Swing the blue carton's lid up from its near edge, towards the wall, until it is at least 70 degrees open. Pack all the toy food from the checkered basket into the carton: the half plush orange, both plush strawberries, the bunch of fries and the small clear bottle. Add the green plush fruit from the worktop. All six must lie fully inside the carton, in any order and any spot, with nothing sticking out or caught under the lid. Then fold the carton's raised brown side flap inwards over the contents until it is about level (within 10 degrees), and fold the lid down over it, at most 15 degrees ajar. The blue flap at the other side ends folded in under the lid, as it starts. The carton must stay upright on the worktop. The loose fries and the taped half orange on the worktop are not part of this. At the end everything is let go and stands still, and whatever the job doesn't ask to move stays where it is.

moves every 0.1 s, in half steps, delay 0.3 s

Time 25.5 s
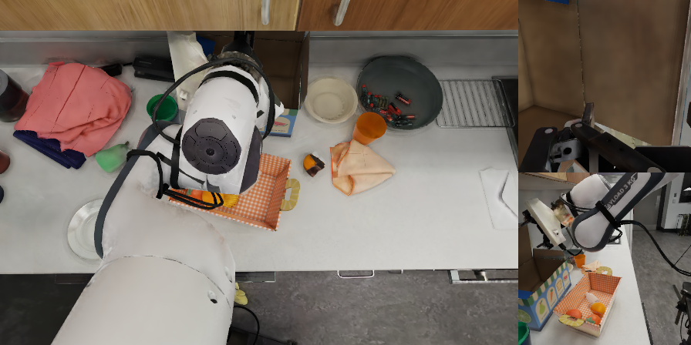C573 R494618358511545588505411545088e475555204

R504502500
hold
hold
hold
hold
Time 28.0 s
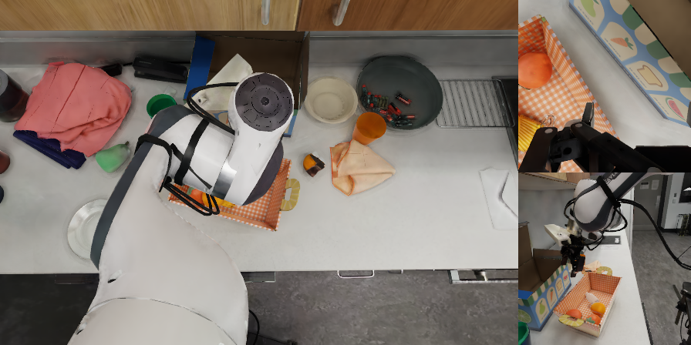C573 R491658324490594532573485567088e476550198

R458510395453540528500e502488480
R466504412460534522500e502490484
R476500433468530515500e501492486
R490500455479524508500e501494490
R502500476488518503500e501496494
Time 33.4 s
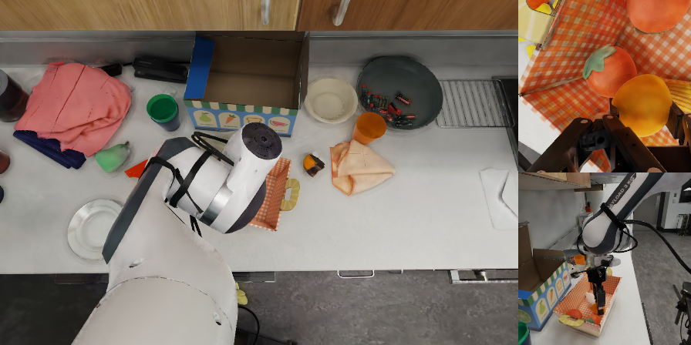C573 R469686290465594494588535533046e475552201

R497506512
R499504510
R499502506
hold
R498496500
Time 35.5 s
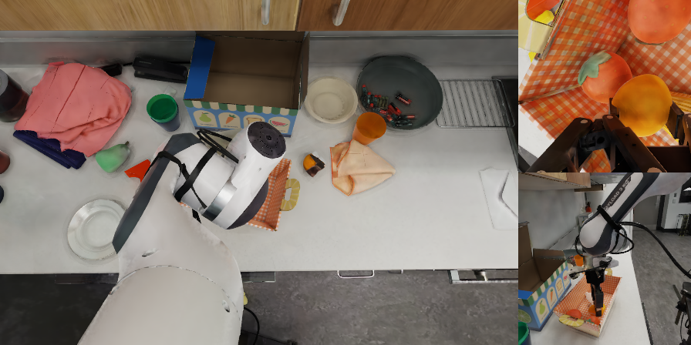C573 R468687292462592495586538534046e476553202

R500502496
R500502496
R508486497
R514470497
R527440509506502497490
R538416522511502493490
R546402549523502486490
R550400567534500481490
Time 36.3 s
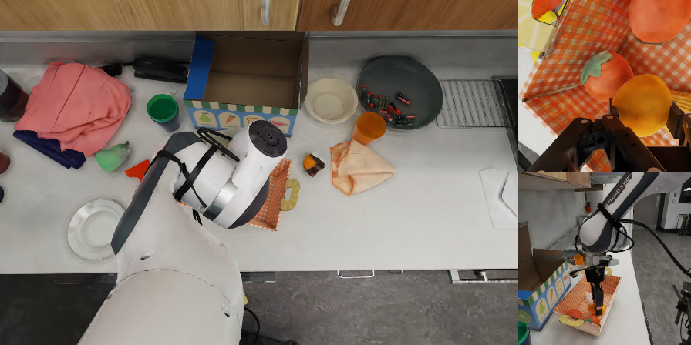C573 R469684293462592496586537534046e476552200

R550404583541500474490
R552412589545498470490
R550420589545496466490
R545424591546494464490
R543428595544492464490
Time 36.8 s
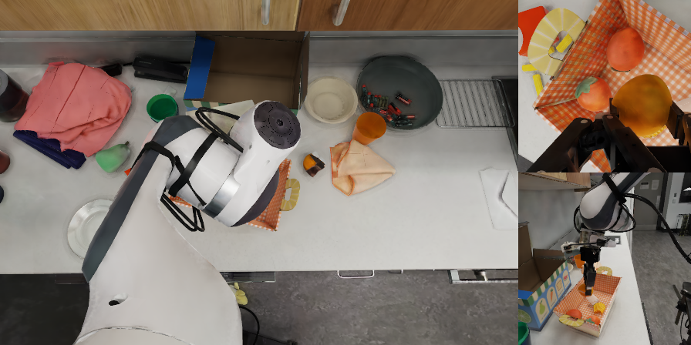C573 R477664306470594516590522538046e475547193

R543428597544492464490
R541438594539492466490
R539444594535492467490
R534454588531492471490
R533466596529492471490
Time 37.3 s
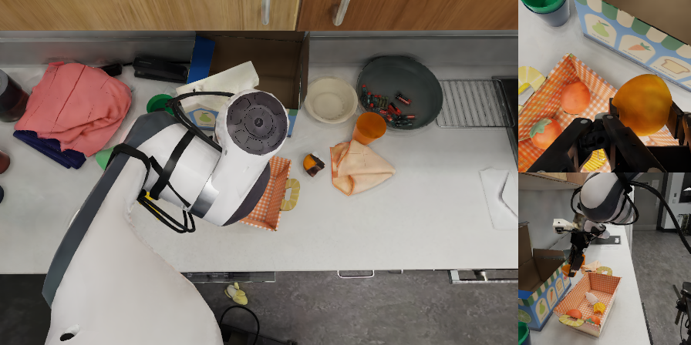C573 R484650321486590540591496541046e473545190

R534480608529490469490
R533492614527490468490
R532508622525490468490
R532518628523490470490
R532524632521490470490
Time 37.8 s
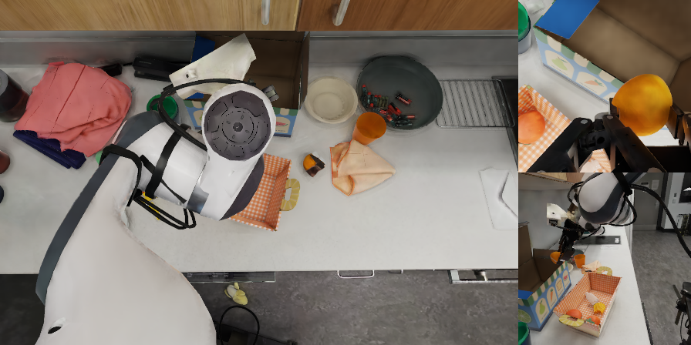C573 R491640333498582557588474541046e473546193

R521522611516492475490
R522528609515490473490
R519532610513488471490
R523536617513488469490
R516532602513490473490
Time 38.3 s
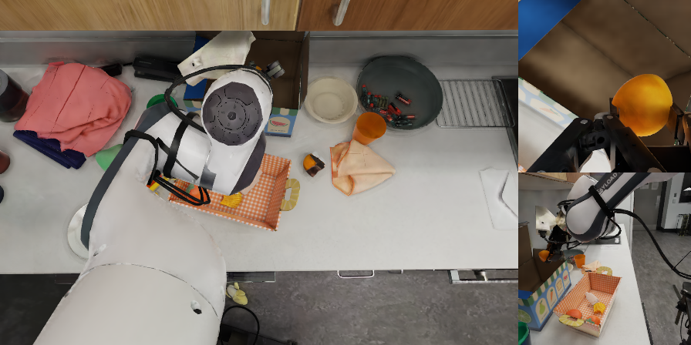C573 R496642349507575566582458540046e473554204

R517548598509488471490
R517560594505486468490
R519570594503484464490
R510554579505486470490
R510566565495486471490
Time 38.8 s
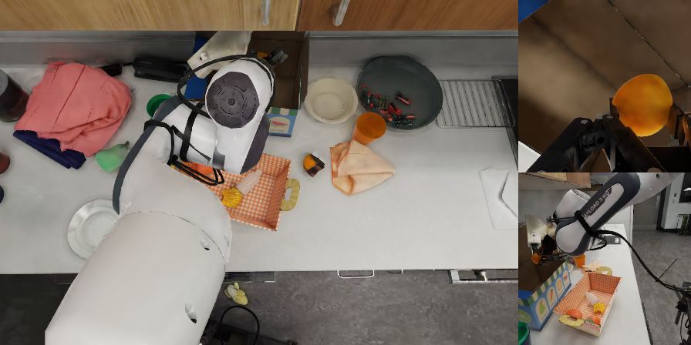C573 R501648362514572569574447541046e472566214

R509576551485486472490
R508570541482488474490
R511572529472492479490
R512578519464496482490
R512580503459504488490
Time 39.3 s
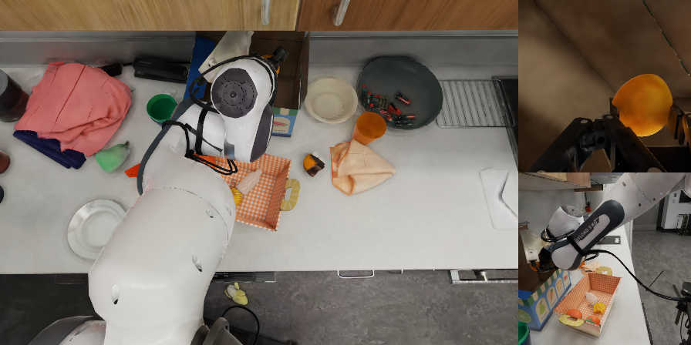C573 R506660369519573565564440548046e471578222

R512574499461508492490
R506560503473508493490
R504554504478510494490
R504550502482510494490
R506546501482510494490
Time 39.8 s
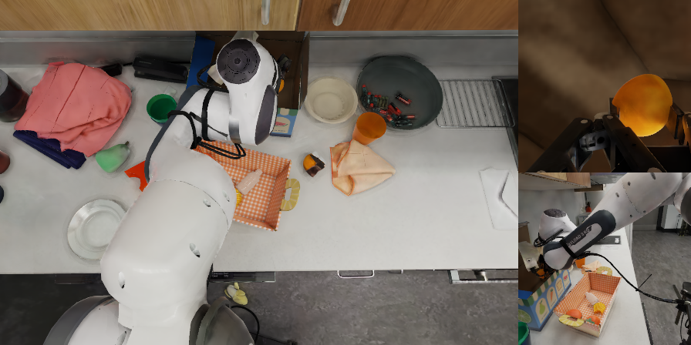C573 R509673366522587544564453561046e471587226

R506540505486510495490
R505534507489508493490
R505528511495504493490
R505526511495504493490
R503526508495504493490
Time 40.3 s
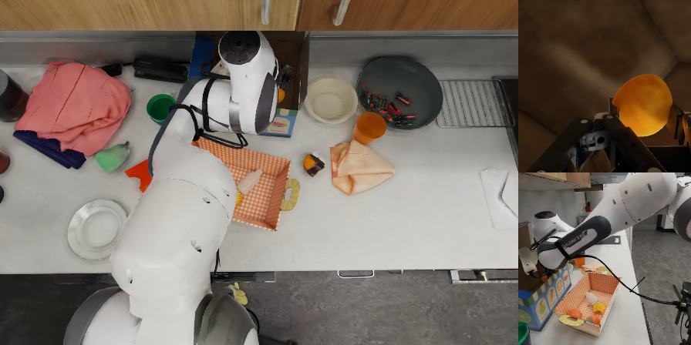C573 R510679362523592530569463562046e472593228

R503528506493506493490
R503528506493506493490
R503526510495504493490
R501524514499502492490
R500520516501502492490
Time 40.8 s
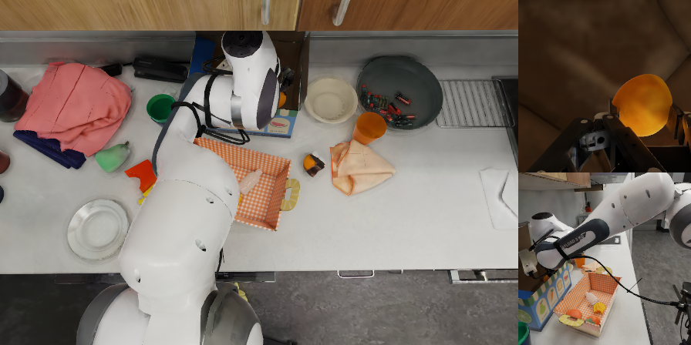C573 R511682360523594523572467562046e473597229

R498518516501500492490
R498514516501500492490
R498512516501500492490
R498510516503500492490
R498504516505500494490
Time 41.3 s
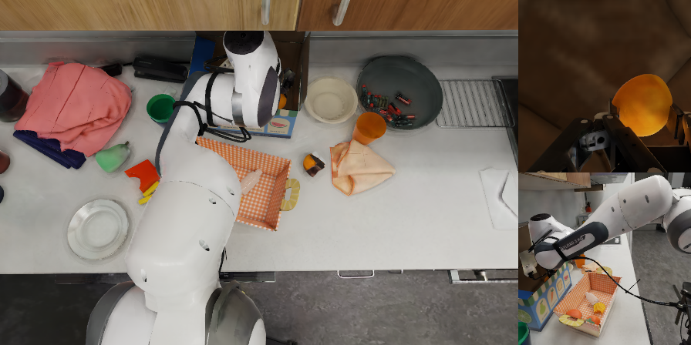C573 R512683360523595522572469561046e474600229

R499496512
R499488510
R499486508
R500490504
R498496500
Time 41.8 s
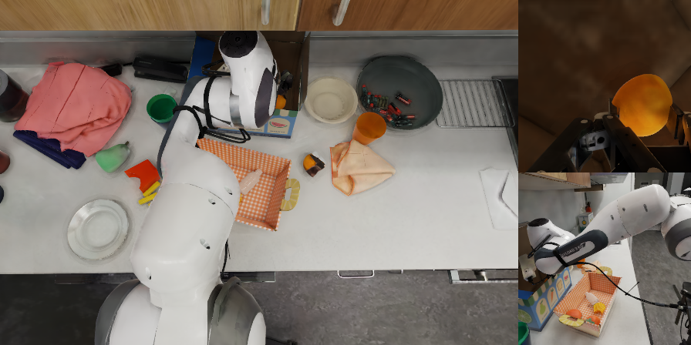C573 R512686361526594522572466561046e474605230

hold
R498502496
R499502494
R499502494
R499502494
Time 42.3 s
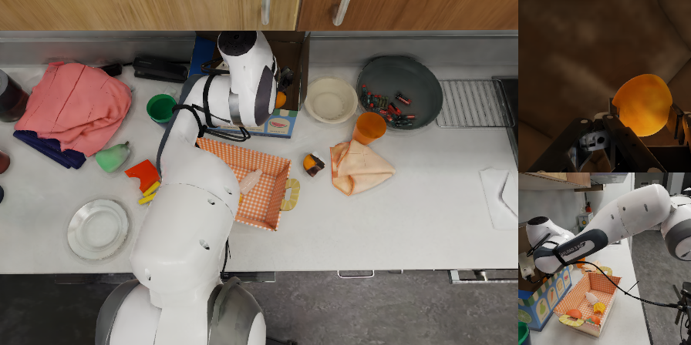C573 R512684362526594523571465561046e474605230

R499500494
R498498496
R498496496
R498494496
R498494498
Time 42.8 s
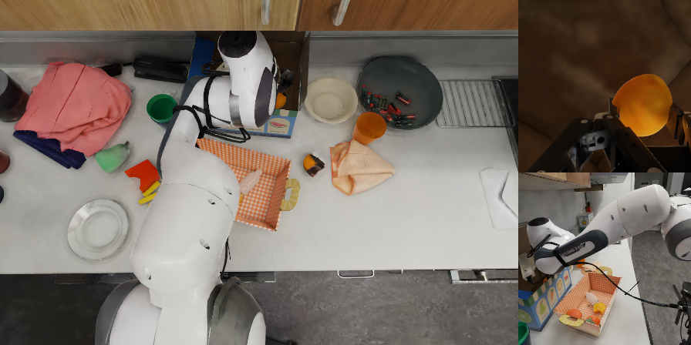C573 R512685362526594523571465561046e474605230

R498496498
hold
hold
hold
hold
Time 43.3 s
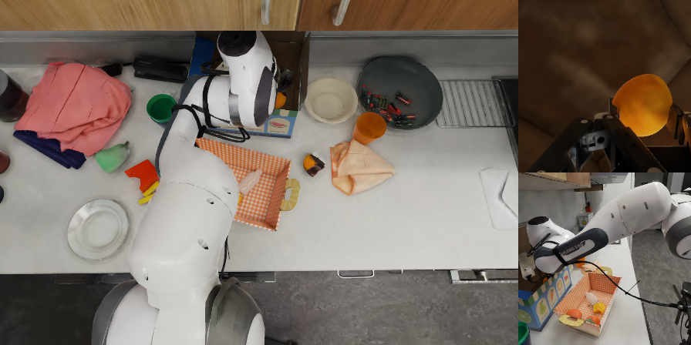C573 R511684362526594523572465561046e473603230

hold
hold
R500502502500498500514
R500500502500498500511
R500500502500498500511
hold
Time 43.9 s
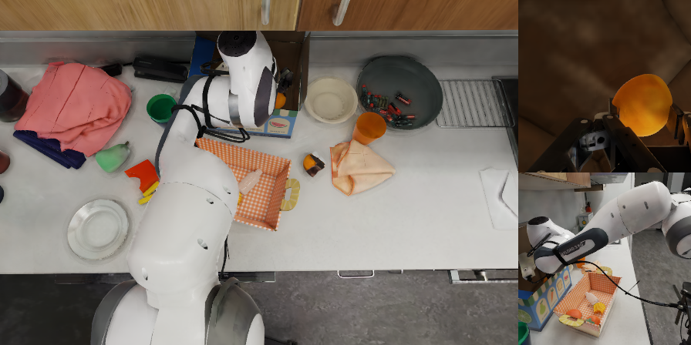C573 R511684361526594523572465561046e473603230

hold
hold
hold
hold
hold
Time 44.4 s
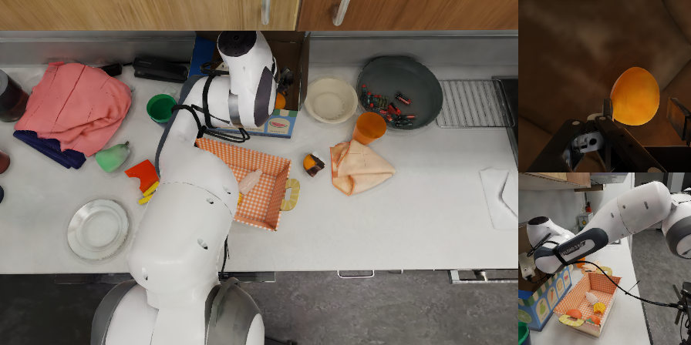C573 R511684361526594523572465561057e473603230

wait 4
R496484498
R490468495
R487450505510496497500
R483438514520490498500
R482438522531486495500
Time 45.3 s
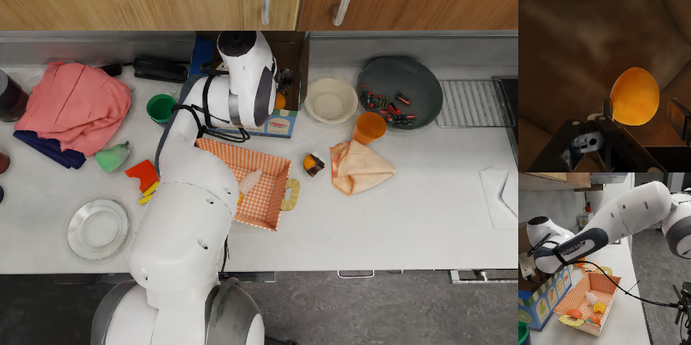C573 R511684362526594523571465561057e473602230

R484444523535482495500
R484450521539482496500
R484454519539480494500
R483448512541480494500
R481442508541480494500
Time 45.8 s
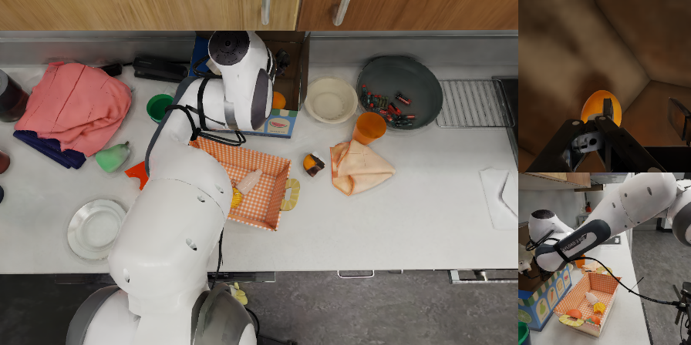C573 R509671371526585546563449558057e471594228

R479416490534482497500
R478394474526482499500
R478386434508482499500
R476386397494480495500
R476416373482480494500
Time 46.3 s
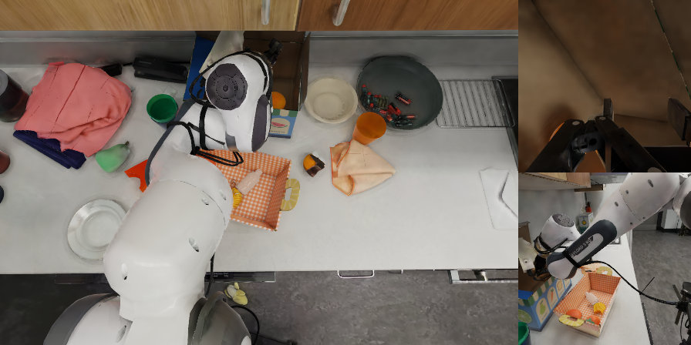C573 R505661377523568570553431550057e470586225

R475444363477478492500
R477472359473478491500
R481496362469478489500
R485508364467476489500
R491512387473480491500
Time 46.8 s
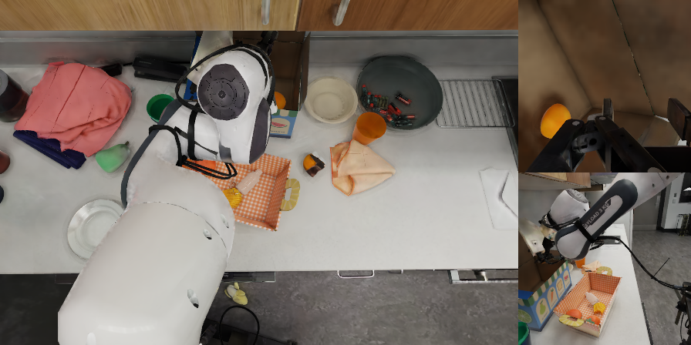C573 R500642363516569571540430559057e472565213

R492520391471476489500
R494526393469474487500
R494534393465468485500
R496534395463466484500
R497534401465466487500
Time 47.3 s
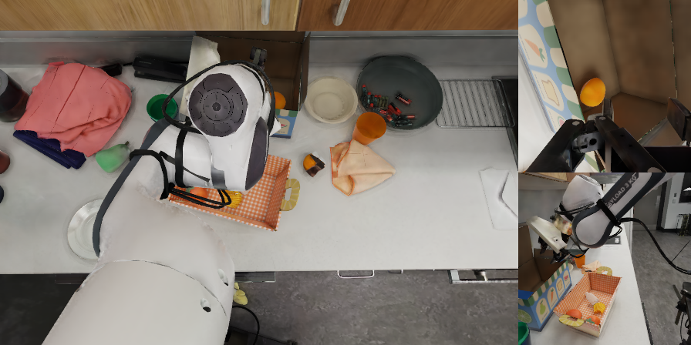C573 R496644345512579561522439576057e474553202

R499534407465464487500
R500536414467464487500
R500538418467462487500
R500538422469462489500
R501536424469460491500
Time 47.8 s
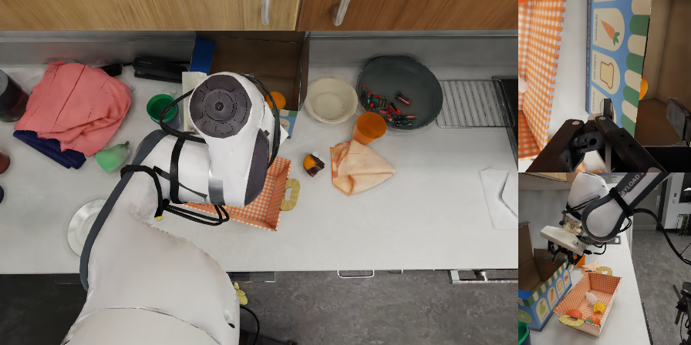C573 R494650332508588547499453588057e475549197

R503534428469460491500
R503534428471460491500
R503532432471460493500
R502532434472458495500
R504534436472458497500
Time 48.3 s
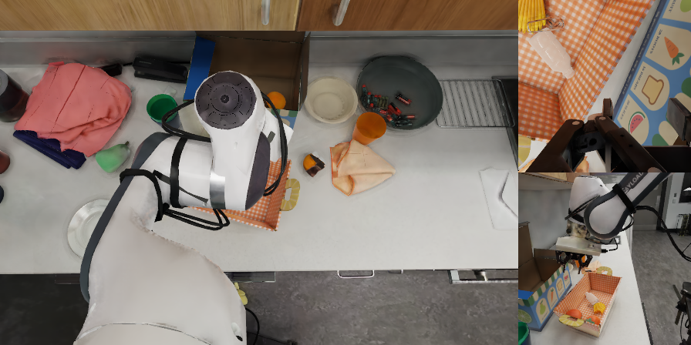C573 R492657321505595530470472591057e477548195

R506532442474460498500
R506526456480472498500
R505524464484476500500
R503524470486480501500
R505524472486482503500
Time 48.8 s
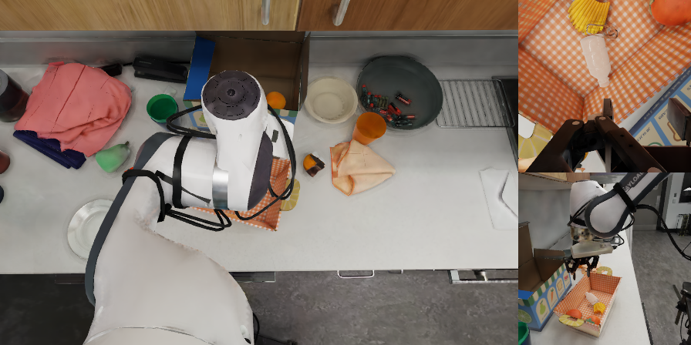C573 R492663311502599515444488582057e478548195

R506524475488484503500
R506522478490488503500
R506522480490488503500
R506522480488488503500
R506522480488488503500
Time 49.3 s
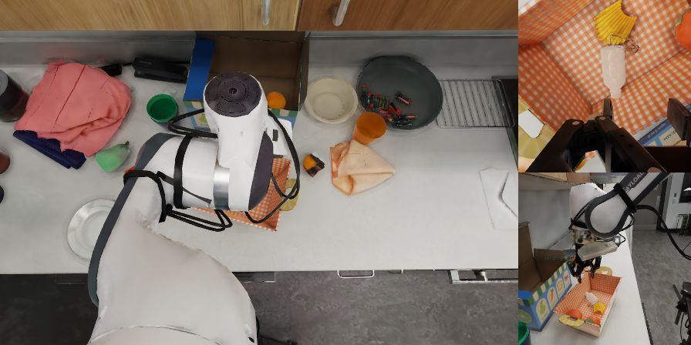C573 R491666306501600509432494573057e479548195

R507518487492492501500
R509512495494498501500
R508510497
R506508499
R506508499
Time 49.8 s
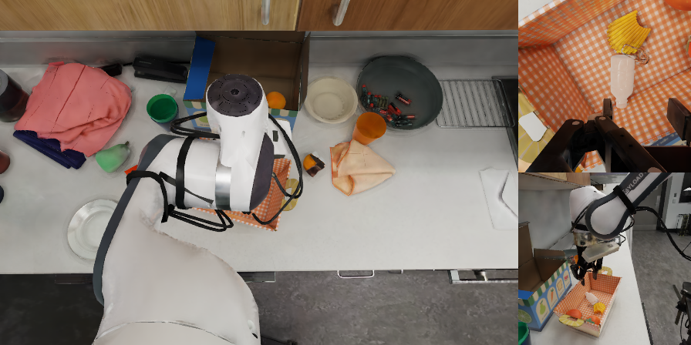C573 R491668303501600504426498567057e479548195

R508508499
R508508501
R506506503
R502504504
hold
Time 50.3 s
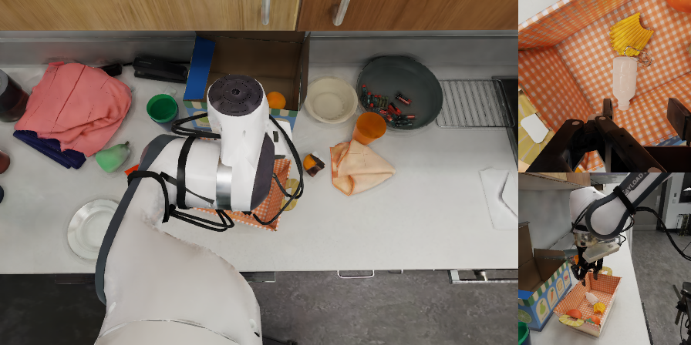C573 R491668303500600503426498567057e480549195

hold
hold
hold
hold
hold
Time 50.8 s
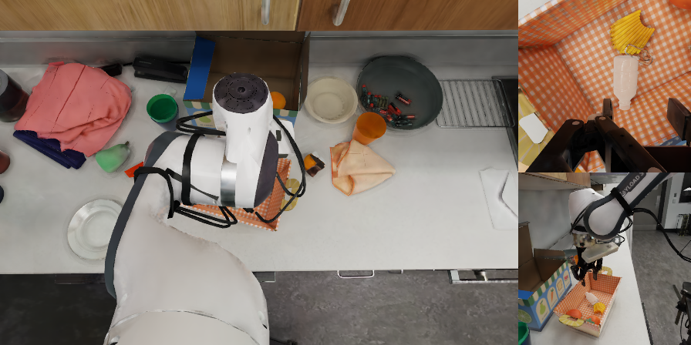C573 R492669303500600502426498568057e481550197

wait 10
R505528494500500500505
R507558489500500500505
R509560491
R508580497
R506584505
R503584508
R503566508
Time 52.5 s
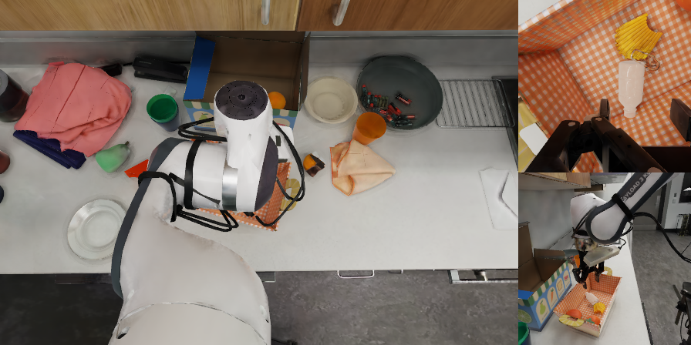C573 R492674301500600501427499568062e481551198

R503556510
R503546510
R503542510
R503538512
R501536512
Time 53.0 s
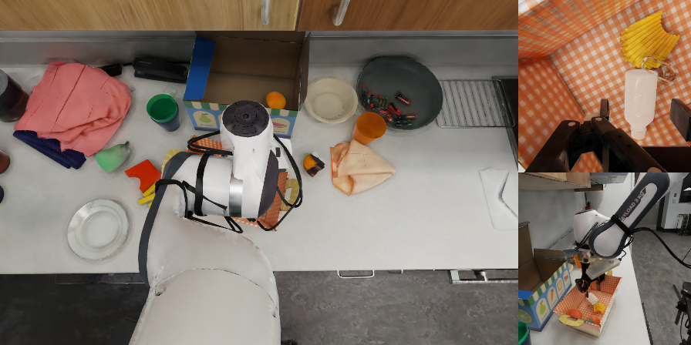C573 R492686301499600501427499568062e483555203

R501534512
R503532512
R503532512
R505528513
R505524513504502498495
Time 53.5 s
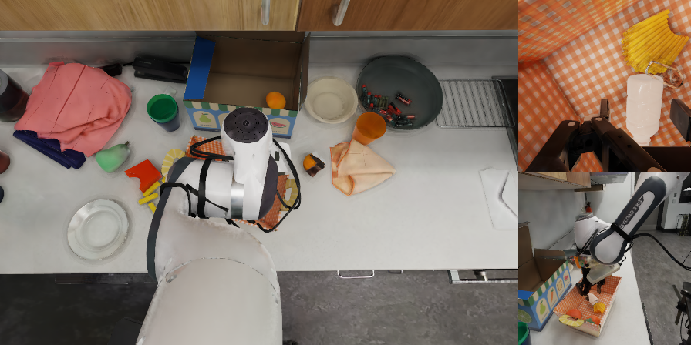C573 R492690301499600501427499568062e484557204

R505520513504502498495
R503516512504500498491
R503514512504500498495
R503512512
R503512512
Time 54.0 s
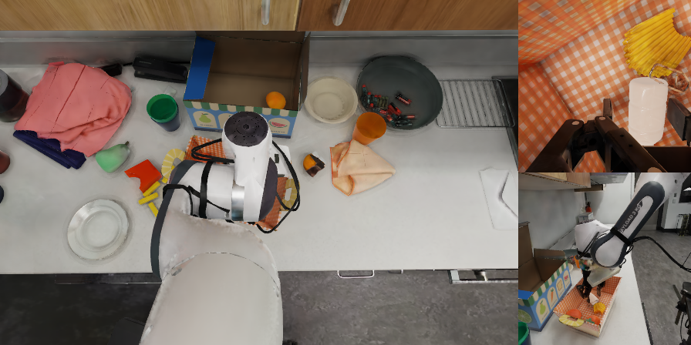C573 R492693301499600501427499568057e484558206

R503512510
R501510508
R501506506
R502500504
R502498504
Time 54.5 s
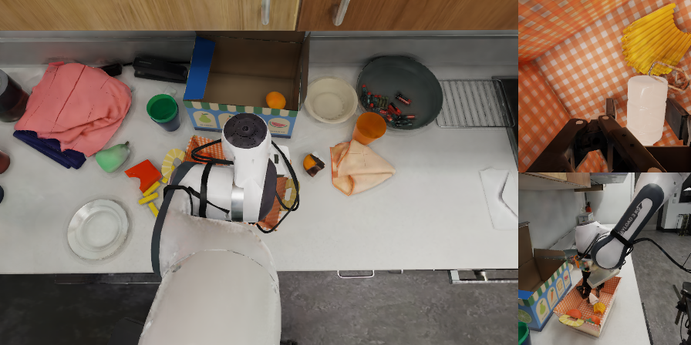C573 R492694302500600502427498568052e484559206

R502496502
R500498500500500500494
R500500498500500500494
R500500496500500500495
hold
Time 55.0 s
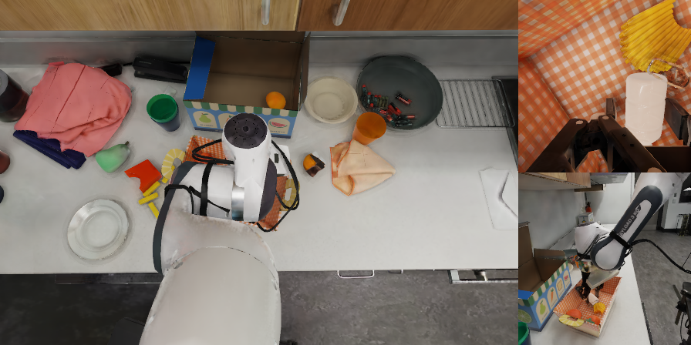C573 R493695303500600503427498568052e484560207

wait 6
R498500496500500502494
R498500496500500502494
R498500498500500500495
hold
hold
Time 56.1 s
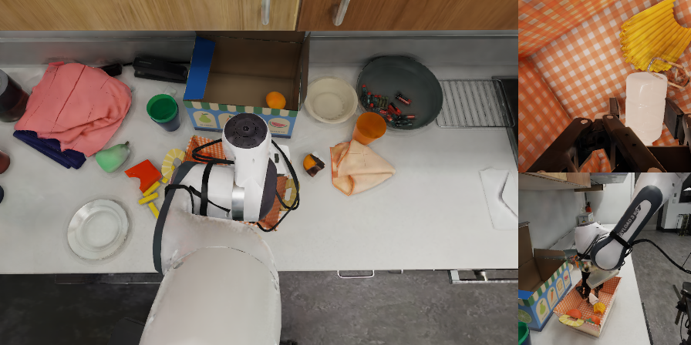C573 R493695303500600503427498568043e484560207

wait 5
R500498500500500500460
R500498498500500500460
R500498498500500500462
R500498498500500500469
R500498498500500500470
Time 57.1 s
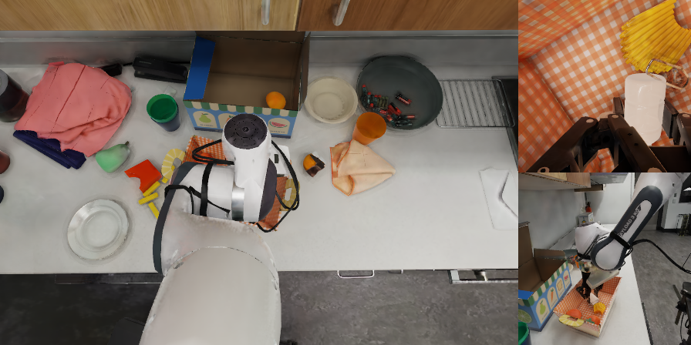C573 R493695303500600503427498568032e484559207

R500498498500500500470
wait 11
R500482502
R500464500
R498438500502506500490
R494416495502510502490
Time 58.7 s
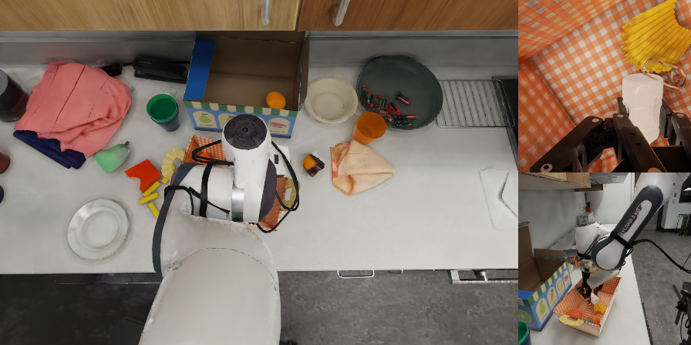C573 R493695302500600503427498568031e484559206

R489410491506524503490
R483414490512536505490
R476424494515544508490
R474432501517548508490
R475436514519550510490
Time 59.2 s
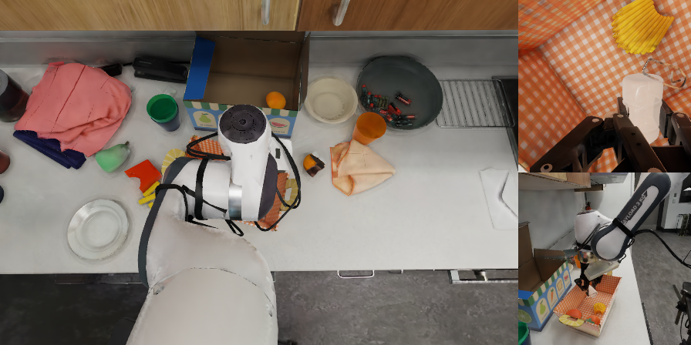C573 R494683304502600507432496573031e482554201

R475438526521550510490
R480438538523548512490
R485440549525548512490
R488440557525548514490
R490440563525546516490
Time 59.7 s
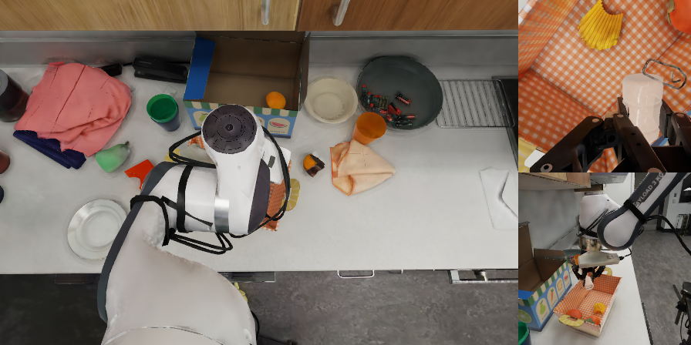C573 R491669307503598520460483590031e478547193

R491440571526544519490
R494436582528544519490
R497436594530542521490
R498436604532540521490
R499444610530534521490
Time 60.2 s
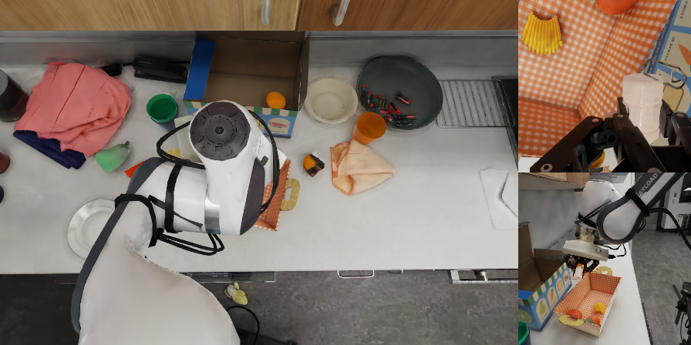C573 R490659316504594535486466593031e476545191

R499454614530530521490
R499470610526524519490
R503488617525518516490
R504500623525516514490
R505506633527514515490
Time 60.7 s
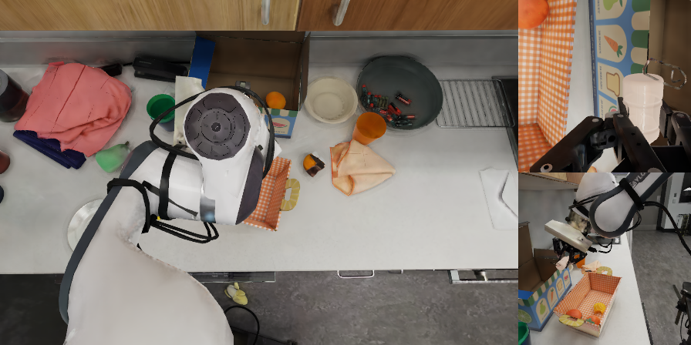C573 R490645330504585552511448585031e475546192

R502510609519510512490
R501520611517506510490
R499524614515504509490
R498526624515504509490
R498526608513502507490
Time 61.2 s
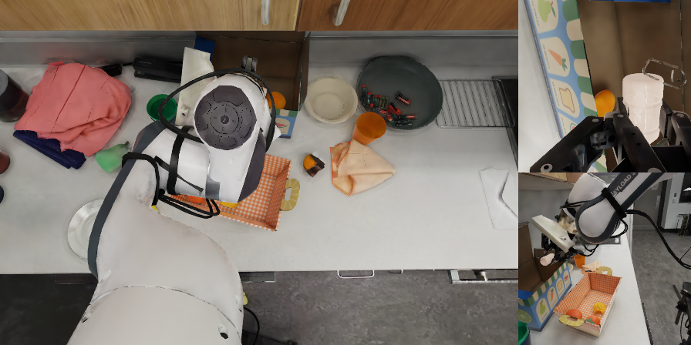C573 R491643345504577564522437575031e477552200

R495540610507500507490
R493552610501500506490
R491560616499498506490
R491552596497498506490
R490568581493500509490
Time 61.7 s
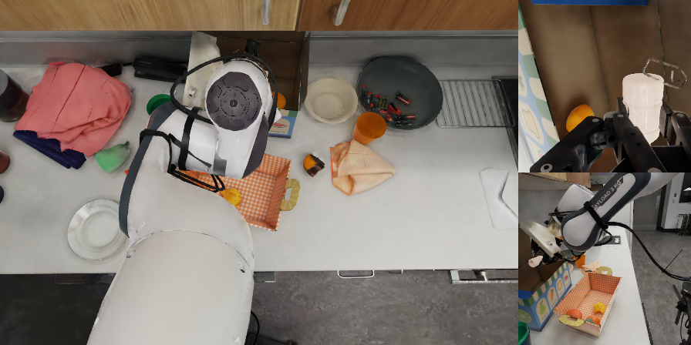C573 R492646359502573568524433571031e479562210

R486584565487502511490
R482596559483504514490
R473604550478510522490
R466608541475516528490
R471584533482514522490
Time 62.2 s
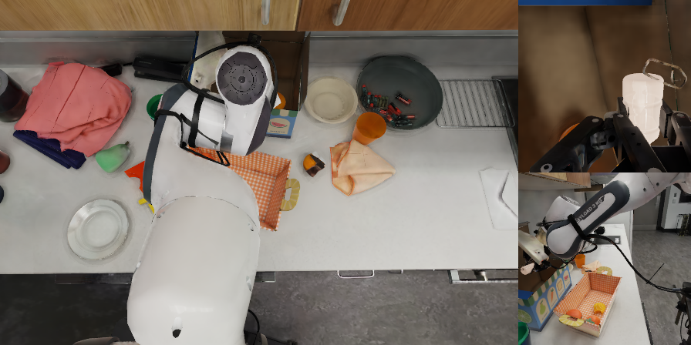C573 R491657370499577564528439574031e480576220

R463574525482516524490
R456572514477520526490
R449570503473526530490
R446566501473526530490
R453554504480520522490
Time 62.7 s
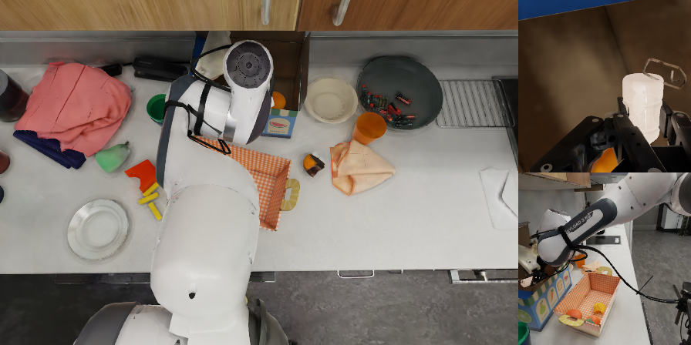C573 R488671371494584554542454578031e480587225

R455548504482516520490
R460544502484514517490
R462540502486514517490
R463536505489512515490
R463534505489508513490
